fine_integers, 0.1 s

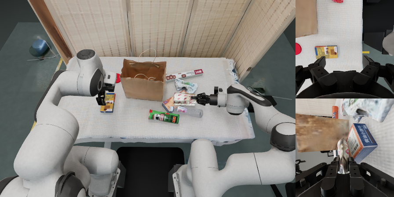R 492 -290 97, 17 94 -31, -5 -30 -95, 17. L 333 250 319, 2 -1 -100, -100 -2 -2, 85. Camera -122 -13 1114, 50 3 -86, 8 -100 0
49216,-28969,9650,-18774,1640,-1197,1652,33339,24980,31853,-22398,21894,-343,8491

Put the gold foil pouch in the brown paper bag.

49201,-28983,11047,-18770,1658,-1190,1659,33340,24979,31853,-22398,21894,-343,8490
